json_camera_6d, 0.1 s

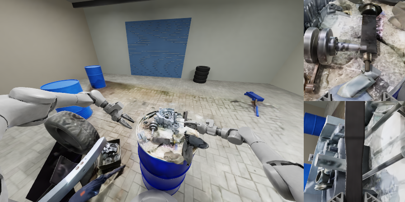R 318 210 812, -64 -3 77, 41 83 38, 19. L -163 189 705, 69 65 32, -9 51 -85, 55. Base. Camera 669, 0 -86 -51
{"right": {"position": [0.318, 0.210, 0.812], "rotation": [0.652, -0.558, 0.513, 0.414, 0.829, 0.377], "gripper": 0.019}, "left": {"position": [-0.163, 0.189, 0.705], "rotation": [0.717, -0.563, -0.412, -0.090, 0.511, -0.855], "gripper": 0.055}, "base": [0.000, 0.000, 0.000]}

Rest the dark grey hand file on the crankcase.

{"right": {"position": [0.319, 0.213, 0.815], "rotation": [0.653, -0.557, 0.513, 0.413, 0.830, 0.376], "gripper": 0.006}, "left": {"position": [-0.163, 0.189, 0.704], "rotation": [0.717, -0.562, -0.411, -0.090, 0.511, -0.855], "gripper": 0.056}, "base": [0.000, 0.000, 0.000]}
